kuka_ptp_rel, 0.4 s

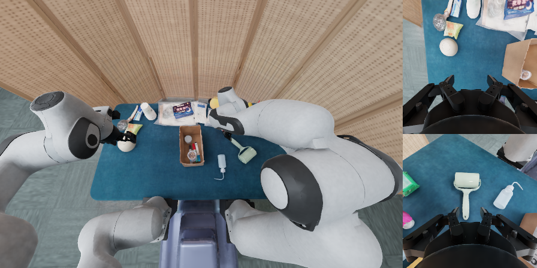R joints 3 18 10 -124 -18 113 116, 448 -207 114, -37 -32 -87, -68 73 2, 56. L joints 11 -37 9 -155 6 118 -39, 322 367 290, 0 0 -100, 15 -99 0, 85. Camera 154 -3 865, 37 1 -93, 4 -100 1

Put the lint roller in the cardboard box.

R: PTP_REL {A1 0.13, A2 1.26, A3 -0.67, A4 1.02, A5 -0.41, A6 -0.49, A7 1.24}
L: GRIP(84.7)
